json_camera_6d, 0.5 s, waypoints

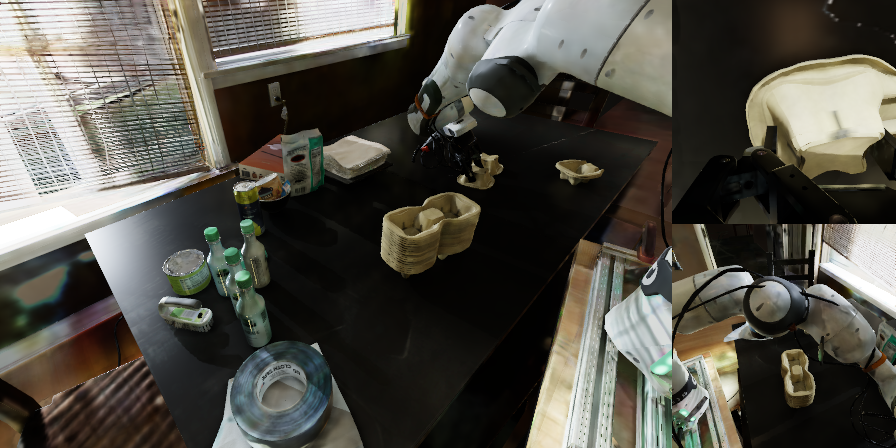R 456 -161 1076, 51 78 36, 56 -62 54, 69. Camera 540, -4 -81 -58
{"arm": {"position": [0.456, -0.161, 1.076], "rotation": [-0.649, 0.076, 0.757, 0.562, -0.623, 0.544], "gripper": 0.069}}

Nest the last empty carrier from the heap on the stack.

{"arm": {"position": [0.457, -0.170, 1.075], "rotation": [-0.644, 0.078, 0.761, 0.559, -0.632, 0.537], "gripper": 0.023}}
